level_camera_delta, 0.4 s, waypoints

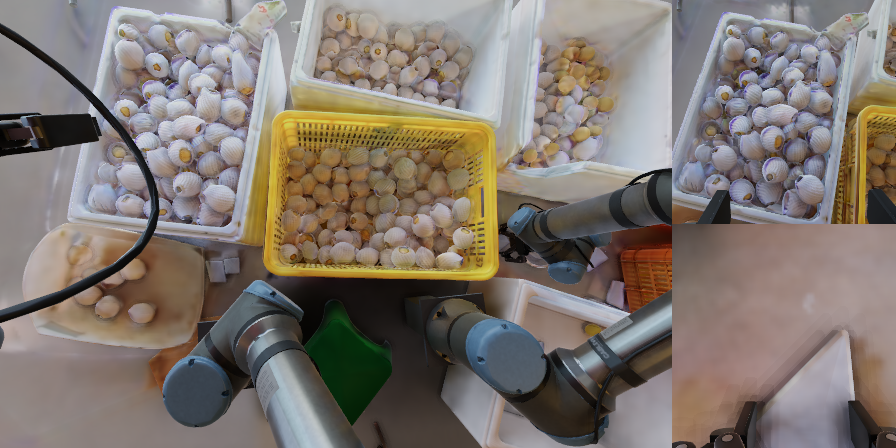R 606 1058 60, -41 91 -3, -9 0 100, 62. L -307 350 149, -4 88 47, 100 -1 10, 88. Camera 1071, 4 99 12, 100 -4 0

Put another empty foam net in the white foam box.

R503430501500501500460 L500500500500500500501
